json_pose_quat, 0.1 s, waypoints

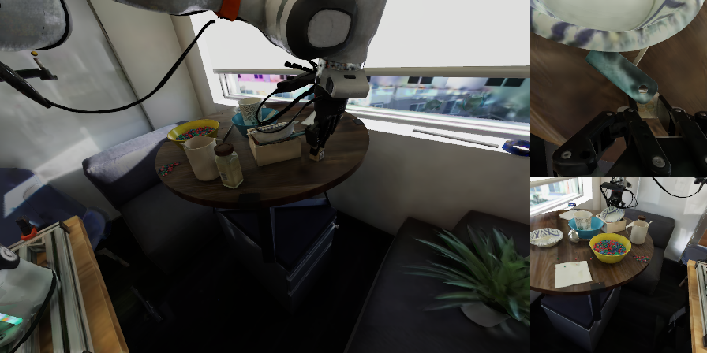R 693 -293 33, 0 20 -98, 100 -1 0, 29. Camera 278 -525 301, 53 59 -60, 68 -72 -11
{"arm": {"position": [0.693, -0.293, 0.033], "rotation": [0.073, -0.708, -0.699, -0.072], "gripper": 0.029}}

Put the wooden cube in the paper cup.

{"arm": {"position": [0.685, -0.314, 0.103], "rotation": [0.071, -0.706, -0.701, -0.074], "gripper": 0.000}}
